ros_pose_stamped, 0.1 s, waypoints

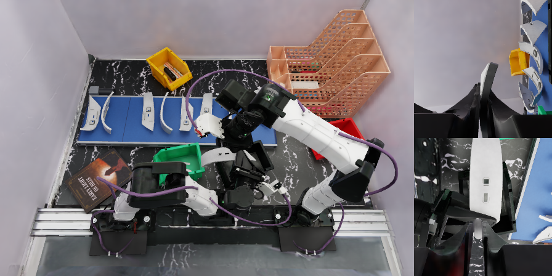R 154 -53 243, -1 38 -92, 99 11 3, 8. L 169 -87 173, 96 -29 -1, 4 15 -99, 4. Camera -203 36 946, 49 -2 -87, -2 -100 1
right_pose: {position: {x: 0.1545, y: -0.0533, z: 0.2427}, orientation: {x: -0.652, y: -0.733, z: -0.141, w: 0.135}}
right_gripper: {position: 0.0084}
left_pose: {position: {x: 0.1690, y: -0.0866, z: 0.1735}, orientation: {x: -0.380, y: 0.600, z: -0.531, w: 0.463}}
left_gripper: {position: 0.0038}

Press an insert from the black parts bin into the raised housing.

right_pose: {position: {x: 0.1620, y: -0.0522, z: 0.2272}, orientation: {x: -0.659, y: -0.727, z: -0.153, w: 0.123}}
right_gripper: {position: 0.0000}
left_pose: {position: {x: 0.1693, y: -0.0906, z: 0.1763}, orientation: {x: -0.389, y: 0.589, z: -0.536, w: 0.462}}
left_gripper: {position: 0.0000}
